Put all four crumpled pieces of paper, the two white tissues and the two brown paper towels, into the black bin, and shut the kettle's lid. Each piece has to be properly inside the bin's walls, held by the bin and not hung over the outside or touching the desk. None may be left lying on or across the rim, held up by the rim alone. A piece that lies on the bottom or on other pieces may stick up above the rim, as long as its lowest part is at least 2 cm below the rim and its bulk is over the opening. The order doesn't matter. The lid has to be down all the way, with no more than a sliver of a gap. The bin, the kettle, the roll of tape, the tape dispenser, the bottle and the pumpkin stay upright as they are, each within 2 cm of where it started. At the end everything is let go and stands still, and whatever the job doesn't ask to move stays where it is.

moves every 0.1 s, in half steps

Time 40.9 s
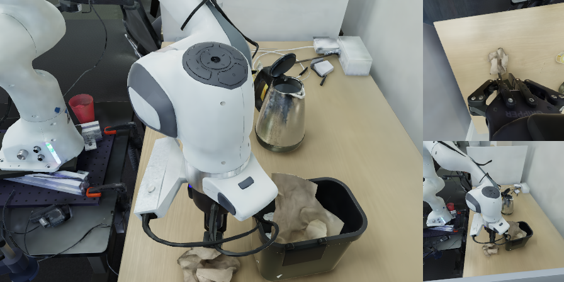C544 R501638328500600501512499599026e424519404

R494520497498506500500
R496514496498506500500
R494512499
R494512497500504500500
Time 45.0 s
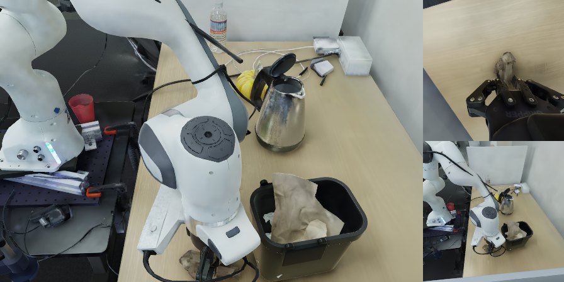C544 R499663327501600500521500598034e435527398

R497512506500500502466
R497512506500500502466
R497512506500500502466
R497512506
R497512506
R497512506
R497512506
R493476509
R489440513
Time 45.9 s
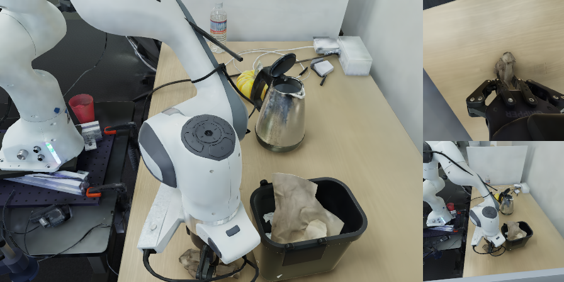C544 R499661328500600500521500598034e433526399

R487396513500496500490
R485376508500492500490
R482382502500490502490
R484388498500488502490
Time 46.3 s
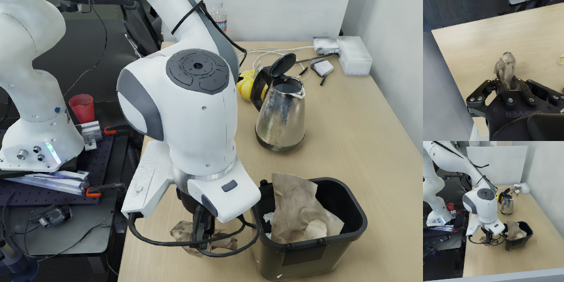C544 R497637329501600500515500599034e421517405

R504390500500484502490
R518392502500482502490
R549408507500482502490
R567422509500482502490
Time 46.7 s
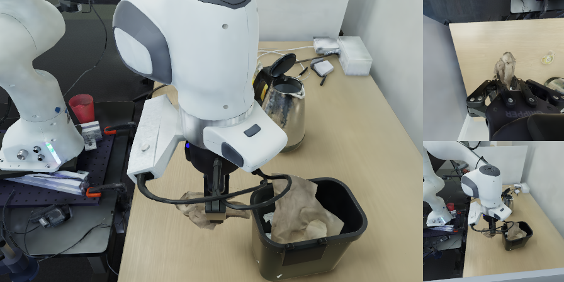C544 R503616330501600500502500600034e417515408

R573450511500486502490
R569470509500490502490
R563480508502492500490
R539484504
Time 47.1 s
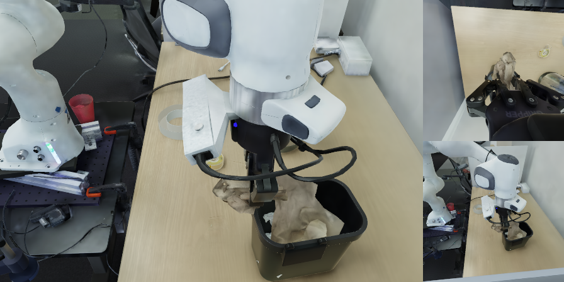C544 R515611332500600500494500600034e423518406

R541484506500494500490
R553488509500492500490
R553490509500494502490
R553494507500494502490
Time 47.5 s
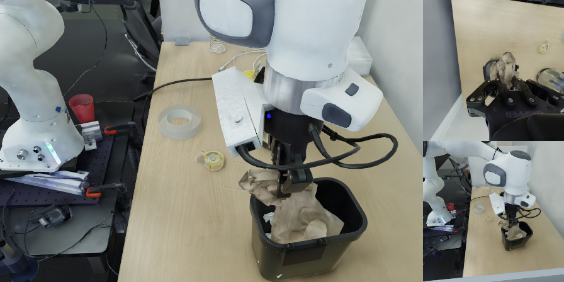C544 R526608335500600500490500599034e429521405

R557492506500494500490
R566492514500492500490
R557510508500494502490
R547522503500494502490
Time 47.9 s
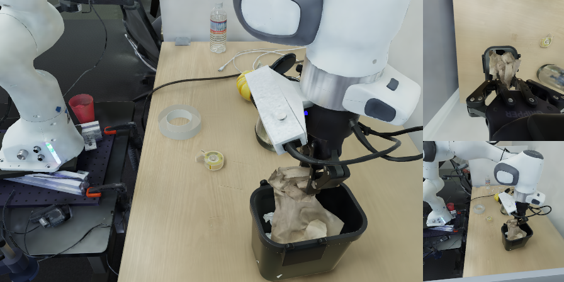C544 R538609337500600500484500599034e438527403

R530540503
R518550502
R504560498
R502564498
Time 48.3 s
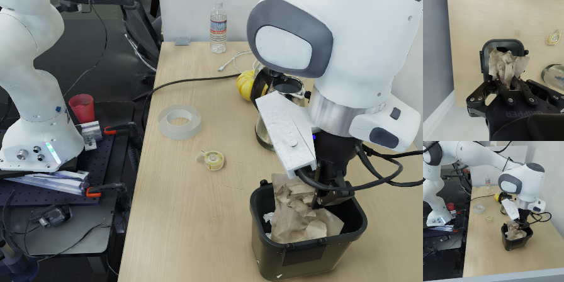C544 R541621337499600501483499599034e442531402

R500538500
R502530500
R500528500
R500540498
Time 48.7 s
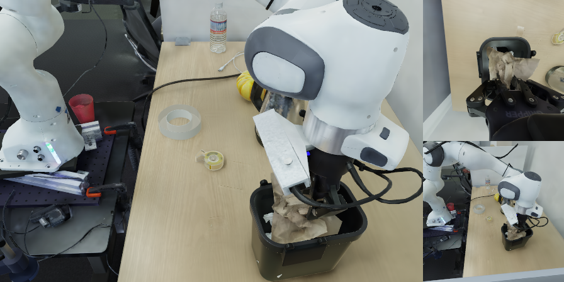C544 R541629337499600501483499599034e443532401

R502528498
R502514498
R500512500
R500520500
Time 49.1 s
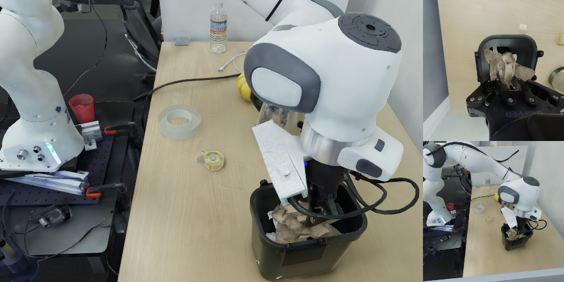C544 R541633337499600500483500599034e445533401

R500520498
R500514498
R498514498
R500516500
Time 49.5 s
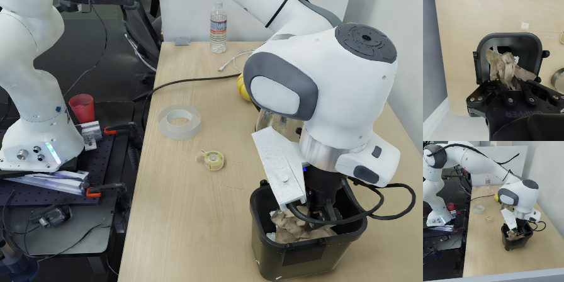C544 R542636337500600500483500599034e445534401

R498518500
R498510498
R498504498
hold
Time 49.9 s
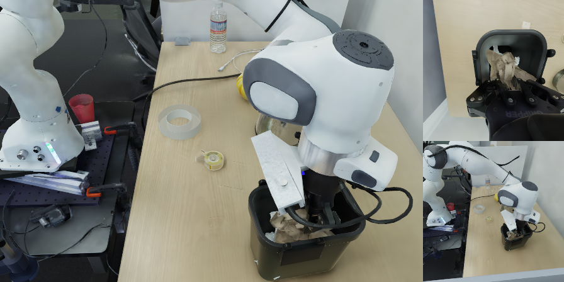C544 R542637337500600500483500599034e446535400

hold
hold
R498500500500500500519
R498498500500500500519
R498496500500500500519
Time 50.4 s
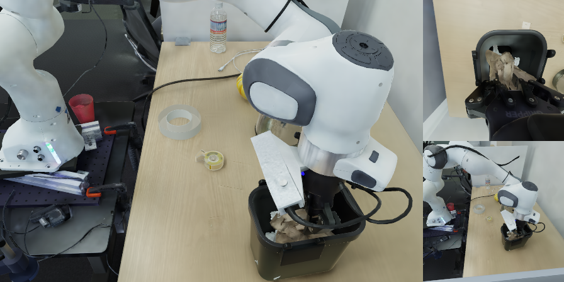C544 R541638337499600500483500599045e446534401

R500494500500500500512
R500462500
R500434500
R498412502
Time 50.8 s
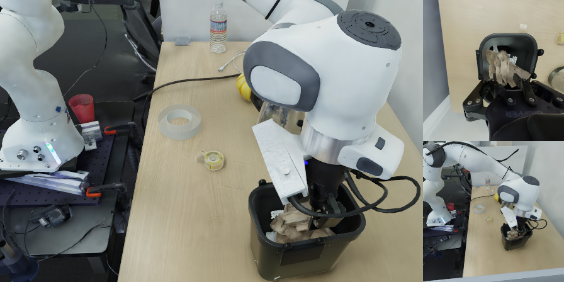C544 R541629337500600501483499599052e444533401

R498420504
R499438512
R498444522
R496452541
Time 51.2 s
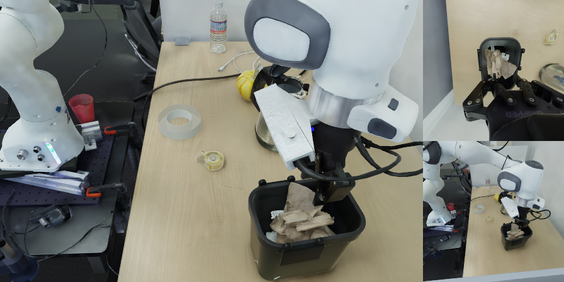C544 R541616341500600501483499598052e440529403

R495458553
R492474563
R493480567
R493488547
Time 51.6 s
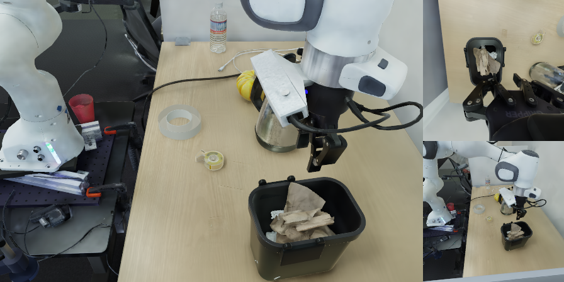C544 R540611353499600501483499598052e435524408

R497486547
R495486555
R495482573
R496486545
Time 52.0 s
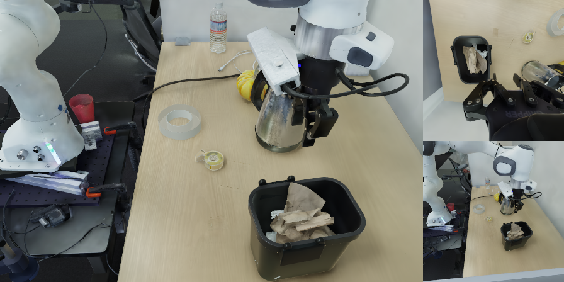C544 R540608364499600501483499598052e431521412

R494490539
R495490549
R496484577
R497486547
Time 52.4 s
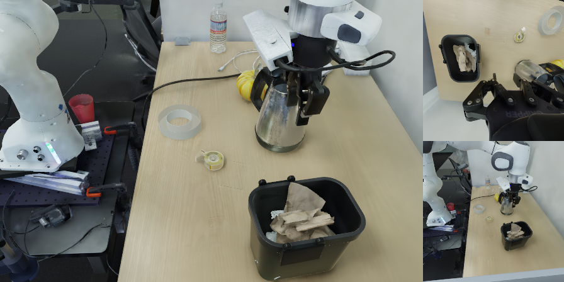C544 R539606376499600501483499598052e427518415

R496492537
R497492549
R496486577
R495488547
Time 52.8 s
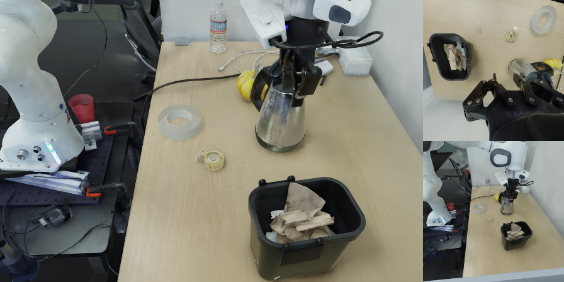C544 R538604387499600501483499598052e423516418

R496492537
R499494548
R498488579
R495490547
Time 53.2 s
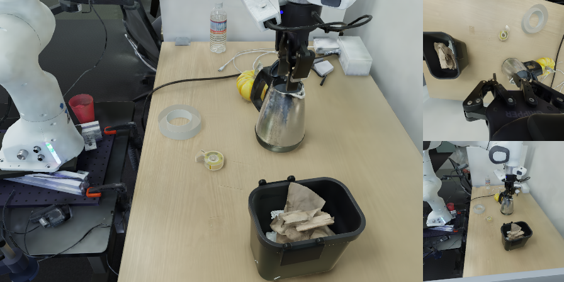C544 R537602399499600501483499598052e420515420

R494492537
R495494549
R496490579
R497490547
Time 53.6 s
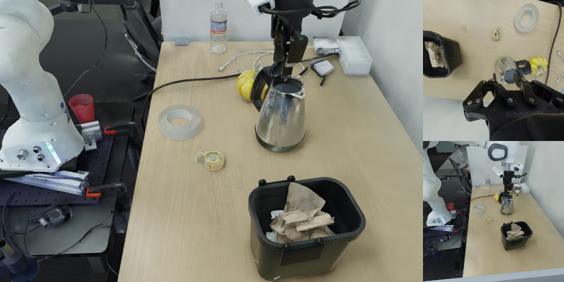C544 R536601411500600501483499598052e418514422

R496494537
R495496551
R494492579
R497492547
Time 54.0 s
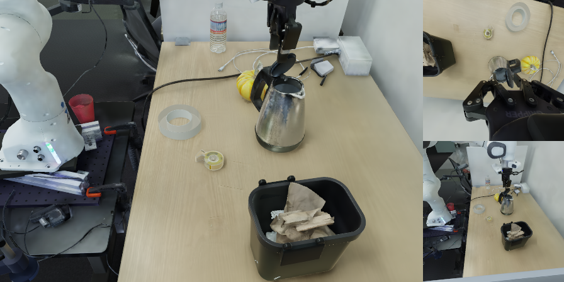C544 R535600422500600501483499598052e416513424

R495496535
R497498547
R497496569
R497492549
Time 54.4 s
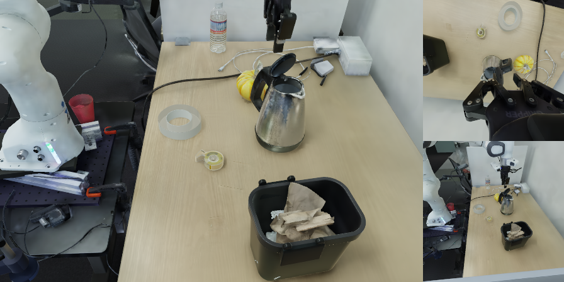C544 R535600432499600501483499598052e416513426

R497494526
R497496526
R497496530
R498496522
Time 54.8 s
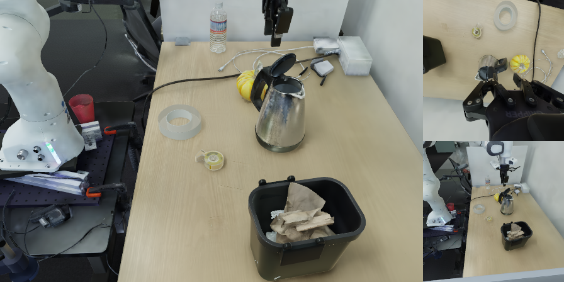C544 R534600438499600501483499598052e416513427

R499496512
R499496514
R499496514
R499494514
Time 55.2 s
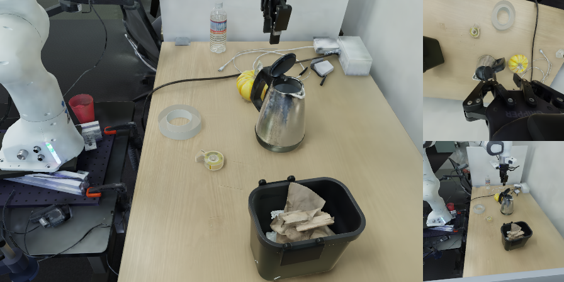C544 R534600441499600501483499598052e415513427

R501494512
R501496508
R500498504
hold
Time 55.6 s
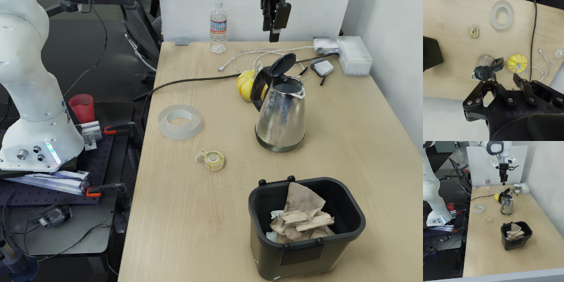C544 R534599442500600501483499599052e416513427

hold
hold
hold
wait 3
R511516485500500500460
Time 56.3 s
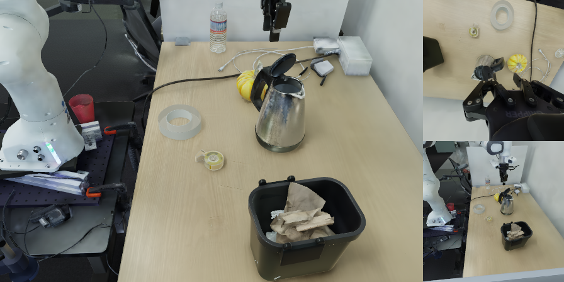C544 R534599442500600500483500599052e416513427

R519532472500500500460
R528542461500500498460
R528536463500500498460
R525522465500498498470
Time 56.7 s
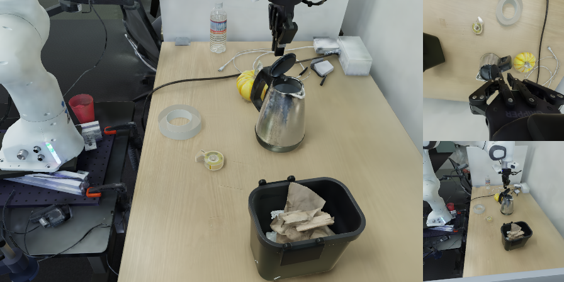C544 R539607435500600500483500599015e421515427

R525518463500498500480
R526522463500500500490
R525526465
R523532472
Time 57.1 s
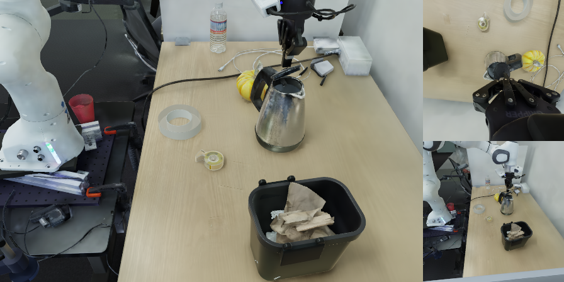C544 R543611428499600499483501599000e425517426

R520530474
R513520485
R509518491
R506520495
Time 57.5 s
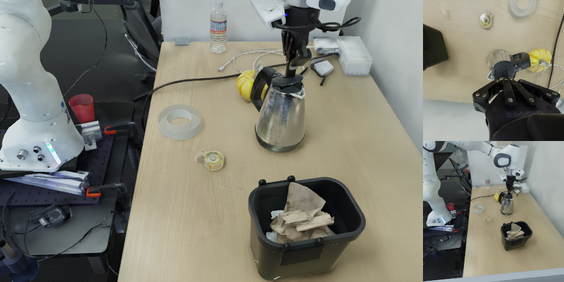C544 R546616424499600499483501599000e429519425

R506524495
R504520498
R500512500
R500512500
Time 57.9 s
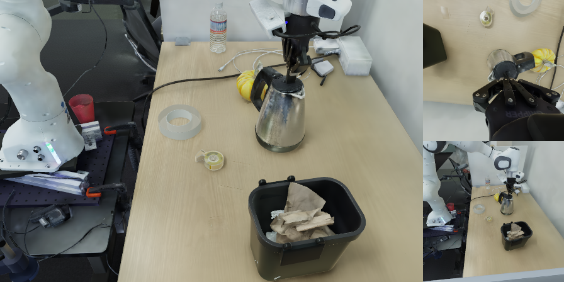C544 R546620424499600499483501599000e430519425

R500514500
R502512500
R500508502
R500510502
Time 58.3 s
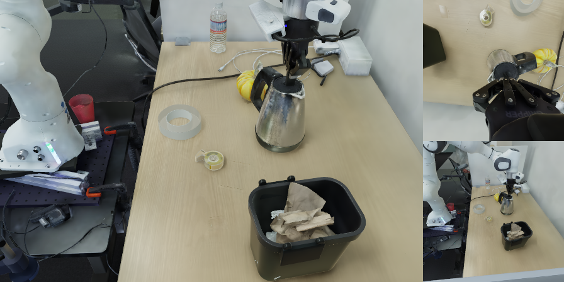C544 R546621424500600499483501599000e431519425

R500512502
R500512500
R500512500
R500512502
R500512502
R500512500
R500512500
R500512502
R500512502
R500512500
R500512500
R500512502
R500512502
R500512500
R500488500502500500540
R500466502502500500540
R500436500502500500540
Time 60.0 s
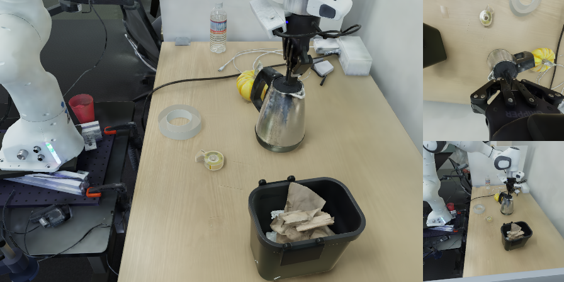C544 R547617424500600499483501599016e430519425

R498422500502498500540
R498430500502500500540
R498440500500500500540
R500466500500500500540
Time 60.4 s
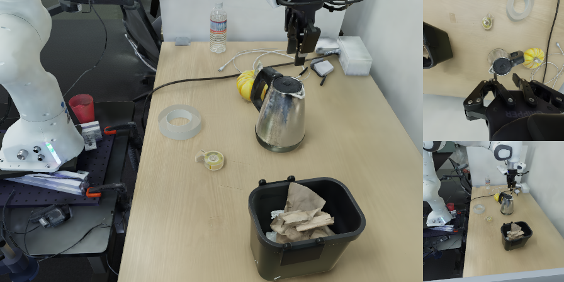C544 R546603424500600500483500599053e427517425

R498488500500500500538
R500506500500500500529
R500504500500500500520
R502500500500500500510
